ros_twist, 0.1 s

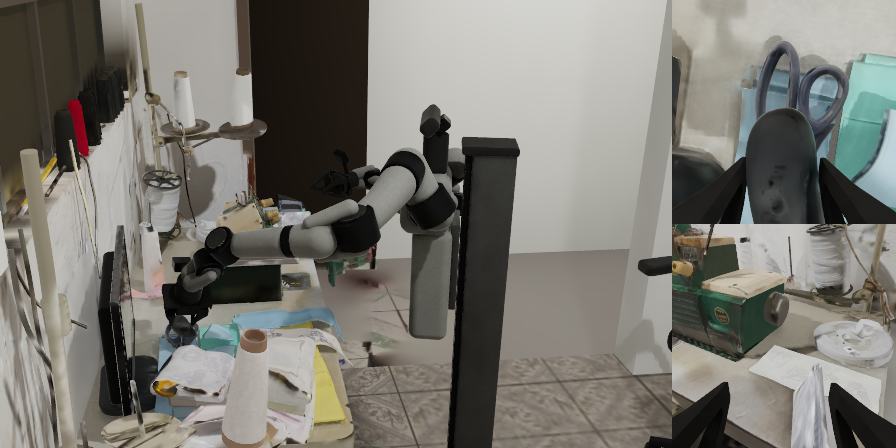R 393 -508 146, 73 68 -7, 69 -73 0, 61. L 571 295 77, 33 -32 -89, -86 -49 -14, 44. Base. Camera 20 1675 834, 14 -93 -34, -99 -15 0

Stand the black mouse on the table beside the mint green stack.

right_twist: {linear: {x: 0.000, y: 0.000, z: 0.000}, angular: {x: 0.00, y: 0.00, z: 0.00}}
right_gripper: {position: 0.062}
left_twist: {linear: {x: -0.018, y: -0.268, z: 0.027}, angular: {x: -0.20, y: 0.10, z: 0.63}}
left_gripper: {position: 0.033}
cmd_vel: {linear: {x: 0.000, y: 0.000}, angular: {z: 0.00}}
